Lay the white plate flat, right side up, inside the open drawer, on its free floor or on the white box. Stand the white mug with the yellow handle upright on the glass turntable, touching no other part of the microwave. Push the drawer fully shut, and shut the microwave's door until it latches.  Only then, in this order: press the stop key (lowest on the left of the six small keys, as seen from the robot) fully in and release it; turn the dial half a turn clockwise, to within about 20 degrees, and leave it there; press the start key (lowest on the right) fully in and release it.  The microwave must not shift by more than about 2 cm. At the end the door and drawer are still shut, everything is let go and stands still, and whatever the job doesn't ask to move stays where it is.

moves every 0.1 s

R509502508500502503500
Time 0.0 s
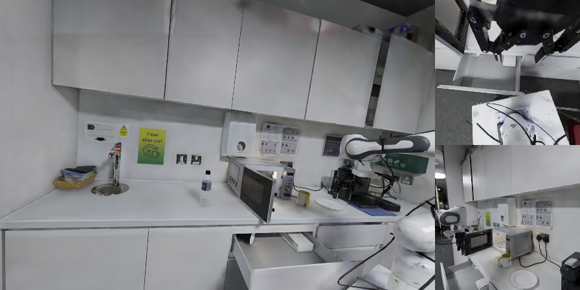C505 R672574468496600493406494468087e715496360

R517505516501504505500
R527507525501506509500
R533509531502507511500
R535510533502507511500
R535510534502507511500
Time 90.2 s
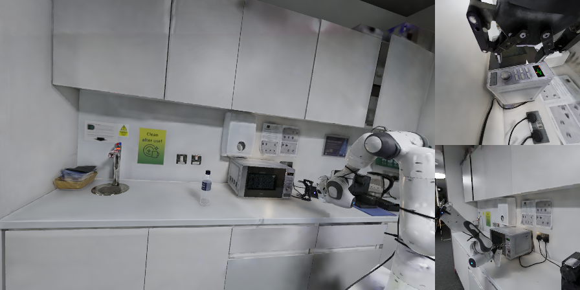C505 R655588558446511583495599484087e684491428

R500494486
R500494490
R500495494
R500498498
hold
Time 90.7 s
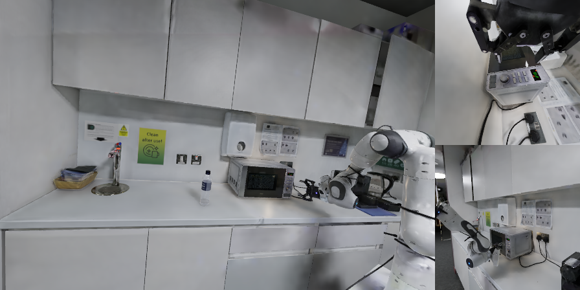C505 R656587555446510583495599485087e687490425

R499501502
R499502503
R499502503
R500502503
R500502503
R500502503
R500502503
R500502503
R500502503
R500501503
R500500503
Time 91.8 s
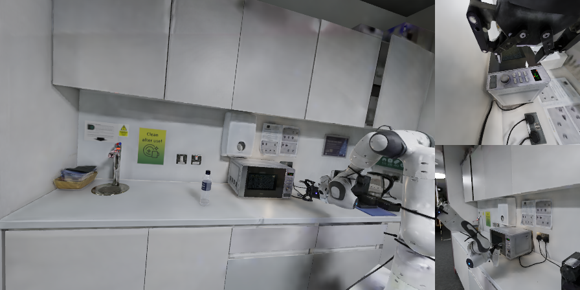C505 R655587555445510583495599485087e686490425

R500500503
hold
hold
hold
hold
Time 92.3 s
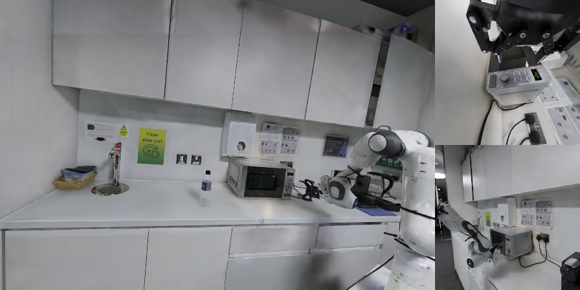C505 R655587556445510583496599485087e686490426

hold
hold
hold
hold
hold
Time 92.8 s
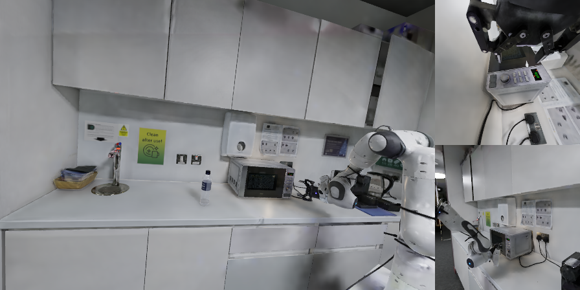C505 R655587556445510583496599485087e686490426

hold
hold
hold
hold
hold
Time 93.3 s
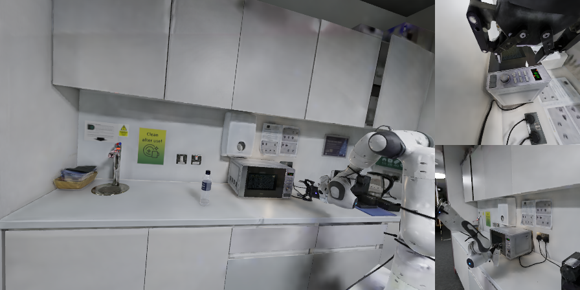C505 R655587556445510583495599485087e686490426

done
